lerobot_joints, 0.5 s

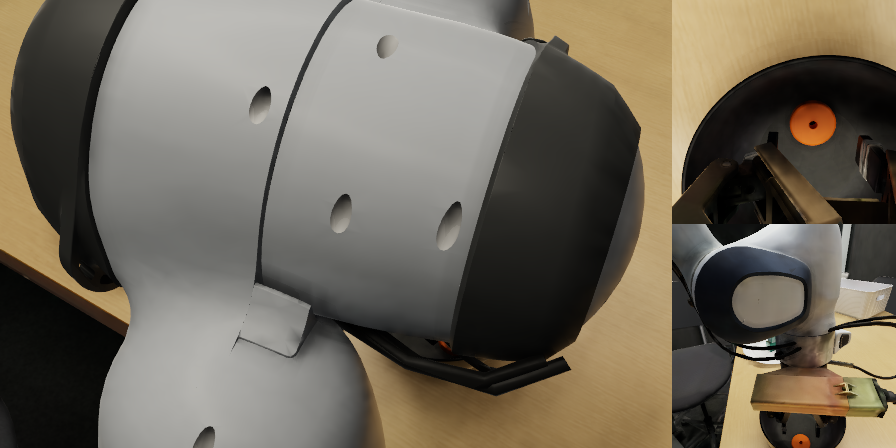R joints -19 -4 -13 -153 -10 149 -54, 343 -222 41, -6 -4 -100, -51 86 -1, 61. Camera -187 2 856, 63 -13 -77, -20 -98 0
{"j1.pos": -19.3, "j2.pos": -4.3, "j3.pos": -12.7, "j4.pos": -153.4, "j5.pos": -10.1, "j6.pos": 148.9, "j7.pos": -54.4, "grip.pos": 69}

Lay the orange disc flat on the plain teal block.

{"j1.pos": -19.6, "j2.pos": -0.9, "j3.pos": -13.2, "j4.pos": -153.0, "j5.pos": -9.2, "j6.pos": 151.4, "j7.pos": -55.1, "grip.pos": 69}
